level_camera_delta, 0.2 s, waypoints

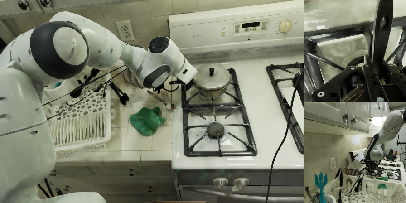R 62 730 670, 31 90 30, 7 -34 94, 17. Camera 772, -12 78 62, 99 15 0

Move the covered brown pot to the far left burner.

R500502516504501498483
